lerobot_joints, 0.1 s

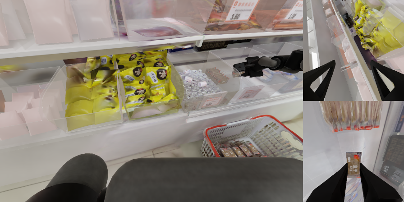R joints -53 61 -44 -65 -15 -18 -41, 630 -447 456, 60 7 -80, 79 12 60, 29. L joints 48 38 110 -119 57 -74 -83, 188 353 692, 86 -50 -10, 15 44 -89, 89. Torso joints 91. Base. Camera 65 59 813, 70 0 -72, 0 -100 0
{"right_j1.pos": -52.9, "right_j2.pos": 61.1, "right_j3.pos": -44.0, "right_j4.pos": -65.1, "right_j5.pos": -15.0, "right_j6.pos": -17.7, "right_j7.pos": -40.6, "right_grip.pos": 32, "left_j1.pos": 47.8, "left_j2.pos": 38.3, "left_j3.pos": 109.7, "left_j4.pos": -119.2, "left_j5.pos": 57.2, "left_j6.pos": -74.0, "left_j7.pos": -82.5, "left_grip.pos": 99, "t1.pos": 91.0, "forward.pos": 0.0, "left.pos": 0.0, "turn_left.pos": 0.0}

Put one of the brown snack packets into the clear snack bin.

{"right_j1.pos": -52.0, "right_j2.pos": 57.9, "right_j3.pos": -42.3, "right_j4.pos": -62.3, "right_j5.pos": -18.1, "right_j6.pos": -18.9, "right_j7.pos": -40.0, "right_grip.pos": 51, "left_j1.pos": 47.8, "left_j2.pos": 38.3, "left_j3.pos": 109.7, "left_j4.pos": -119.2, "left_j5.pos": 57.2, "left_j6.pos": -74.0, "left_j7.pos": -82.5, "left_grip.pos": 99, "t1.pos": 91.0, "forward.pos": -0.2, "left.pos": 0.2, "turn_left.pos": 0.0}
